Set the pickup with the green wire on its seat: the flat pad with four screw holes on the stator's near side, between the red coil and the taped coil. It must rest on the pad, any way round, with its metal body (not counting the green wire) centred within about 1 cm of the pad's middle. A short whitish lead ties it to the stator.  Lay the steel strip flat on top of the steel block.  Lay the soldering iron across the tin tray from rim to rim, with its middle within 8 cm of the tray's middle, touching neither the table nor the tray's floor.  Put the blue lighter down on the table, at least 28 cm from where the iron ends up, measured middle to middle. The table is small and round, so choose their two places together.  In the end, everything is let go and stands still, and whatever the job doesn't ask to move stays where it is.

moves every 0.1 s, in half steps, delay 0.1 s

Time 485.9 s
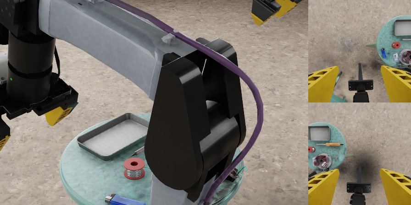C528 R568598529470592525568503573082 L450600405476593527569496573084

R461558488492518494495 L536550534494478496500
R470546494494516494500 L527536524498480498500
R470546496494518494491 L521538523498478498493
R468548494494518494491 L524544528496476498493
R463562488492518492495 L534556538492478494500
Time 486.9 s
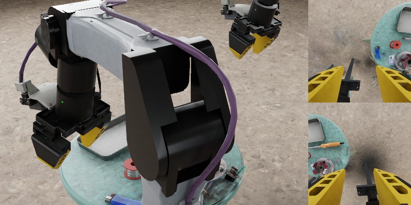C528 R556619522482597516578504563057 L465619419485598516559496581065

R473550488494516492491 L524552528492480494492
R469552486494516492491 L528554530492480494492
R463564480491516489495 L538566538488480491500
R475554486493514490500 L529556526490484493500
R475554486493514490490 L529554526490482493492
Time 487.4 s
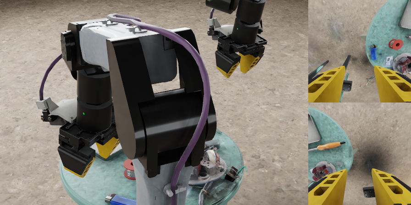C528 R549630519489599511582503557049 L472630426490599510553496585057

R473554482490516491490 L532554528492480492492
R467564478489514489495 L542564535491482489500
R475556480491512489500 L537556526491484489500
R479548481490512491491 L533548522493486490492
R481538481490512493491 L529540518493486490492
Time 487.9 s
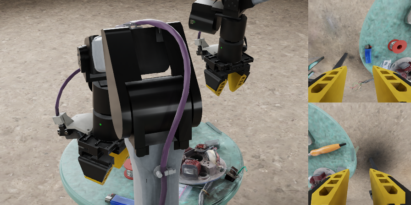C528 R543641517495600507586501551037 L478640433494600506547498588048

R483536479490510493495 L531538516493488490500
R483532479490508493500 L529534514492488492500
R485524481492506496500 L523526511494490492500
R487520483492506496500 L519520509494492494500
R489516485492506498500 L518518507494492494500
